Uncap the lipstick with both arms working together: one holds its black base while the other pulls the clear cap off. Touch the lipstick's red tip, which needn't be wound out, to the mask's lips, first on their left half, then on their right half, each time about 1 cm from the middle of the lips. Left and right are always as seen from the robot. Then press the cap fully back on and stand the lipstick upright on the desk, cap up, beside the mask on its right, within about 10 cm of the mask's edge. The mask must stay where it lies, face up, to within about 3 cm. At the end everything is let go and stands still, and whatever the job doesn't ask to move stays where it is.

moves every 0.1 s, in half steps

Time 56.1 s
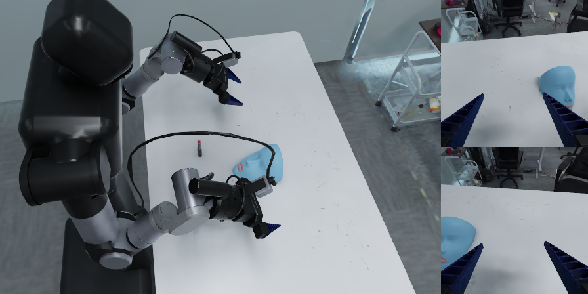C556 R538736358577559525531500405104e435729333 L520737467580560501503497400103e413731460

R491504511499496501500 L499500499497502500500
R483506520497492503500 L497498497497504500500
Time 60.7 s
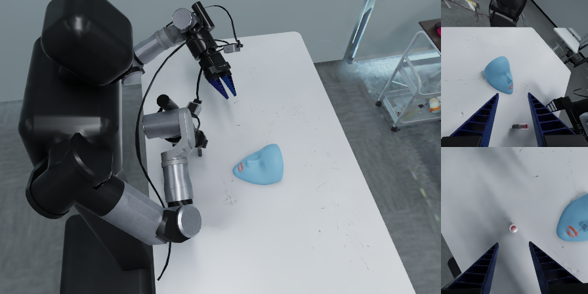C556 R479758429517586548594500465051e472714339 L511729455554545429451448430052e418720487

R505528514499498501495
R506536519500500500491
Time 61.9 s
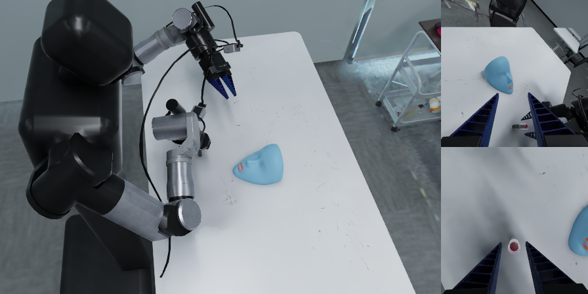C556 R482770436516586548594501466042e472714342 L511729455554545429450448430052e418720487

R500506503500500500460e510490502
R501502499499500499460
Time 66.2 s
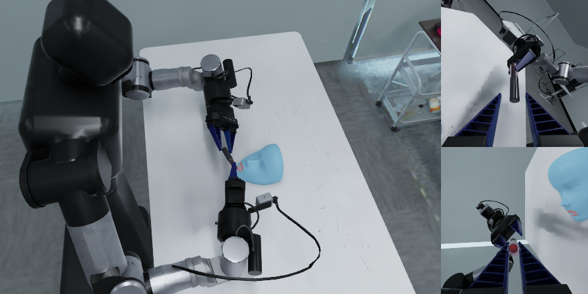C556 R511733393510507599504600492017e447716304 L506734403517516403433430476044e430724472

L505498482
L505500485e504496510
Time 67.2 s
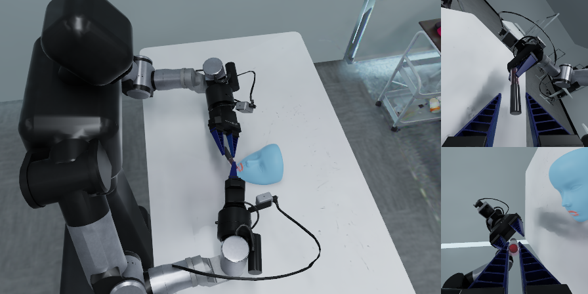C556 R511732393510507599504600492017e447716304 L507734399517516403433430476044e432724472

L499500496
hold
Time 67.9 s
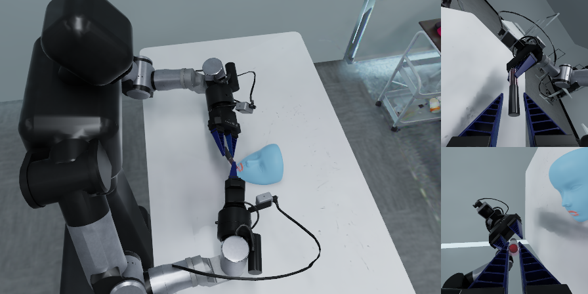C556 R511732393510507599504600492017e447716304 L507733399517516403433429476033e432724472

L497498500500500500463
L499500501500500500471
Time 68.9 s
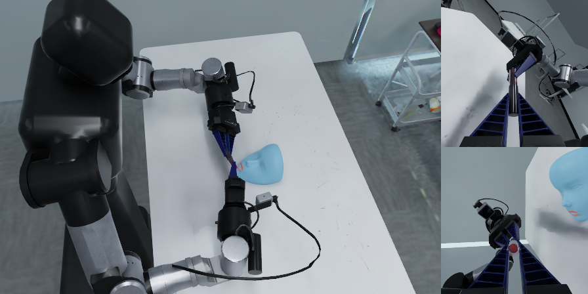C556 R511732393510507599504600492017e447716304 L507733399517516403433429476016e432724472

R505500493
R509500481
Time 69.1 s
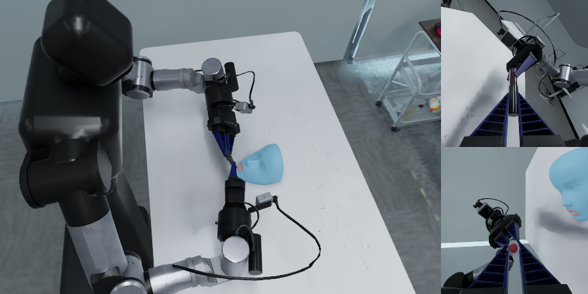C556 R511732393509507599504600493017e448716304 L507733399517517403433429476016e432724472

R516498470
R520496460
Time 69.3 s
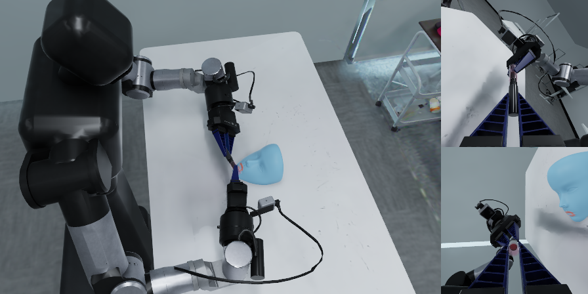C556 R513732389509507599504600493017e449715303 L507733399517517403433429476016e432724473

R522496456 Le499494514
R523496452 L501502501503496503490e495496518
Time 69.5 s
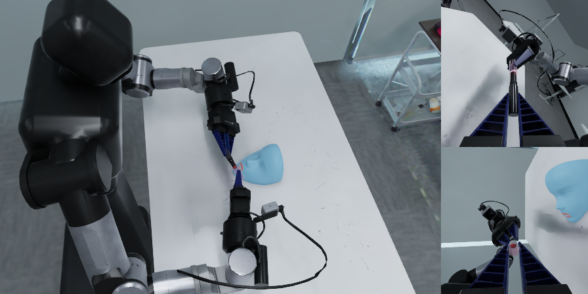C556 R515732385510507599504600492017e450714302 L507733399518517403434429476016e431723474

R523496452 L503508503507492505490
R519494464 L501520510512484510490
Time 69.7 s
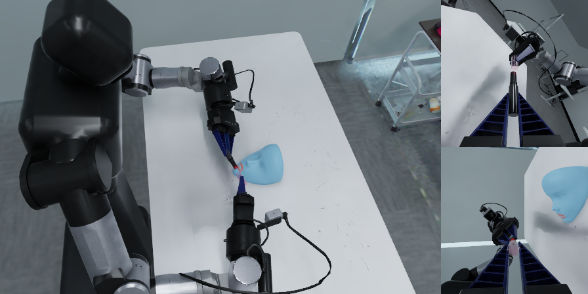C556 R517732380510508599504600492017e452712302 L507734400521520404437428471016e430723475

R512494475 L499526514518478516490
R506496489 L498528515520478517490
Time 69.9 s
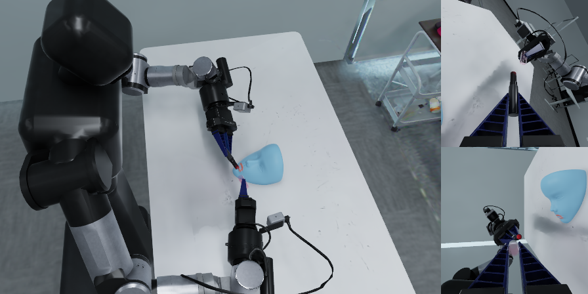C556 R518732378510508599504600492017e453712301 L507737401528529408445427461016e426724477

R504496496 L499528514520476517490
R500496500 L499528514519474518490
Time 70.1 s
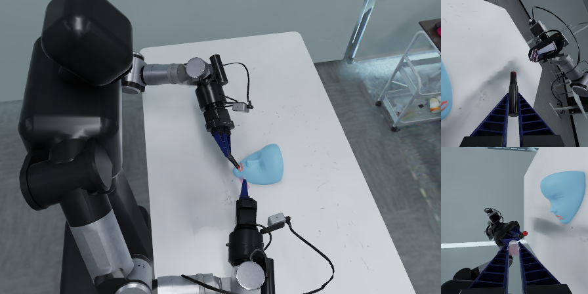C556 R518732378510508599504600492017e453711301 L508740403534538414454426450016e423724478

L497528514519476518490
L497528514522476518490
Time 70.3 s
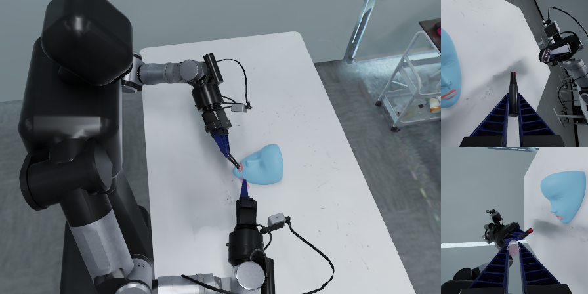C556 R518731378510507599504600492017e453711301 L508744405539547421465428440016e421724479

L498526513522476518490
L497526511520478517490
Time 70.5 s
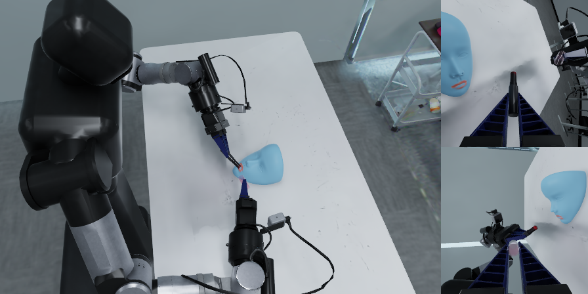C556 R518731378510507599504600492017e453711301 L508747407543556429477431431016e421724479

L497526511520478517490
L498524510519476518490
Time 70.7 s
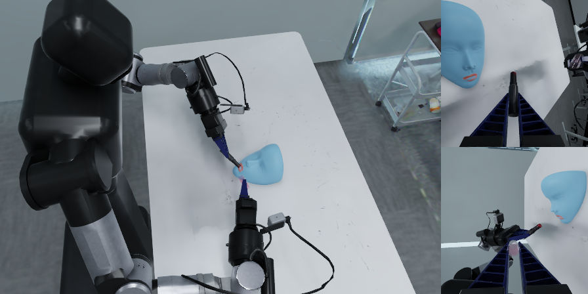C556 R518731378510507599504600492017e453711301 L508750410545564438488435424016e422724478

L500524508519476518490
L498524510519478518490
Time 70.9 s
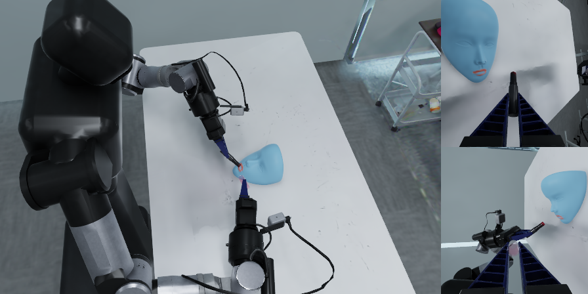C556 R518731378510507599504600492017e453711301 L508753411545572448501441419016e424724476

L497524508519478518490
L500526508520478517490
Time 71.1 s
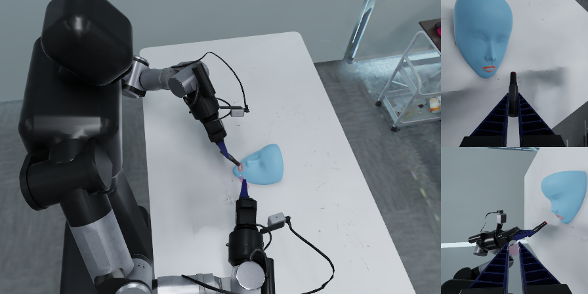C556 R518731378510507599504600492017e453711301 L508756413545579458512448416016e427725474

L498526507520478517490
L498526510519478518490
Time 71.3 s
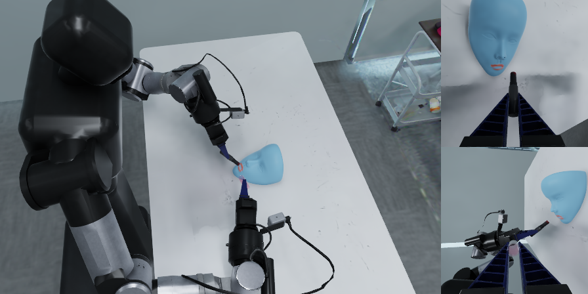C556 R518731378510507599504600492017e453711301 L508758415543585468524455414016e431725471

L498522507516482515490e544486495
L501516504512488510490e538482509
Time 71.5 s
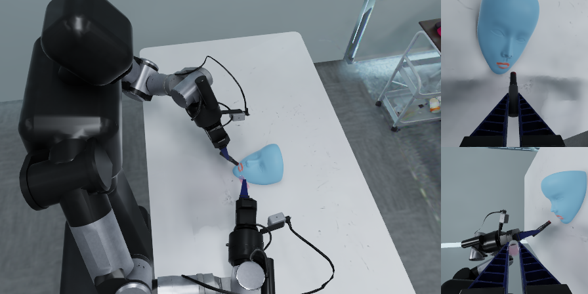C556 R518731378510507599504600492017e453711301 L507760415540588475532461414016e434724470

L502516509511490509490
L501516507510490508490
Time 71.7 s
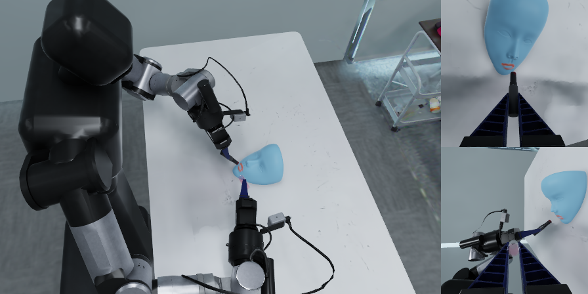C556 R518731378510507599504600492017e453711301 L508762417538590480537465414016e437722470

L500512503510492508490e528484507
L500512503507492507490e532478514
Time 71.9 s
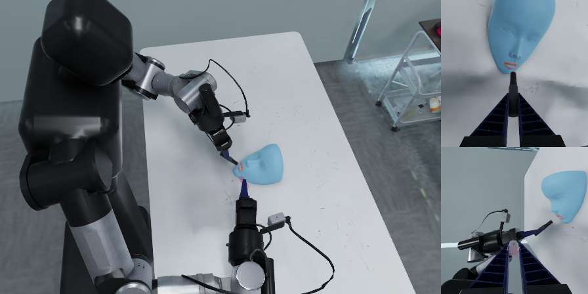C556 R518731378510507599504600492017e453711301 L508763417536592484541469414016e440721470

L501510507507494505490
L498512504508494506490
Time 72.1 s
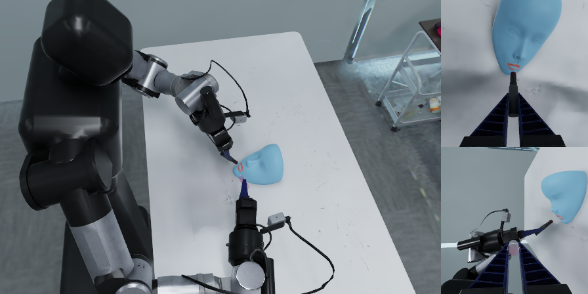C556 R518731378510507599504600492017e453711301 L508764418535593487544472415016e442720470

L500510503508494506490
L500506500e519484512
